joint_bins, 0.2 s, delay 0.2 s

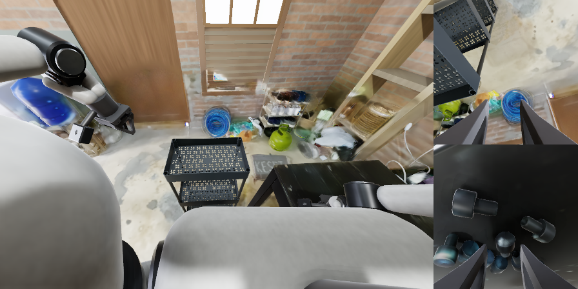R joints -66 83 -113 -122 7 48 -22, 199 -366 776, -6 -25 -97, 96 -26 1, 31. L joints -73 85 -62 -110 -107 -69 19, 404 356 1032, 19 -7 -98, 36 93 0, 30. Torso joints 600. Base. Camera 64 61 1326, 69 -1 -73, 0 -100 2

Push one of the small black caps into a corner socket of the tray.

132 126 130 131 130 128 131 95 128 128 128 128 128 128 128 90 128 128 128 128
